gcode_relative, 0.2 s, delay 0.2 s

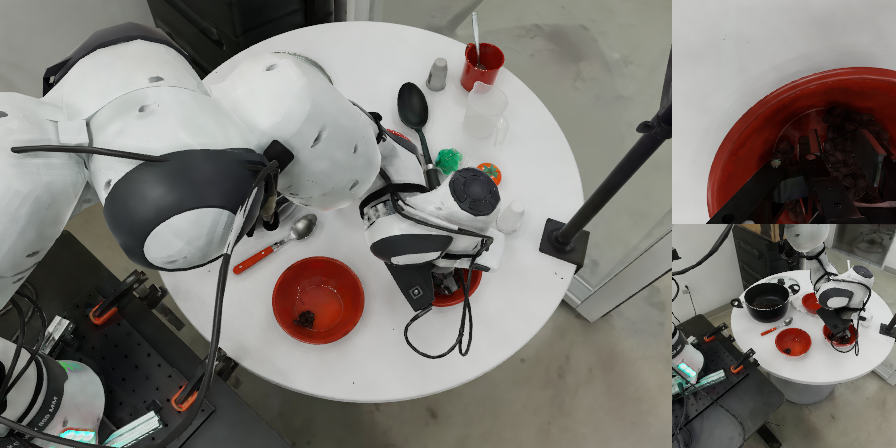R 565 -267 30, 2 7 -100, 35 93 7, 32. Camera 181 -385 950, 35 30 -89, 65 -76 0

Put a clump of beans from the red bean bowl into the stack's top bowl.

G91 G1 X0.1 Y-0.1 Z-0.5 A0.0 B0.0 C0.0 S31.3
